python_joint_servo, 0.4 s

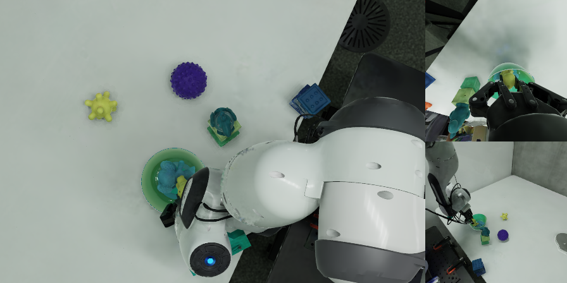R joints -2 33 17 -137 -90 158 140, 436 138 85, 24 -18 -95, 64 77 1, 33. Camera 415 59 1363, 1 -4 -100, -92 -40 0
arm.servo_j([-0.036, 0.572, 0.289, -2.383, -1.578, 2.754, 2.441])
arm.gripper.move(0.033)

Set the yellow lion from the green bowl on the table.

arm.servo_j([-0.095, 0.322, 0.368, -2.523, -1.243, 2.772, 2.133])
arm.gripper.move(0.000)
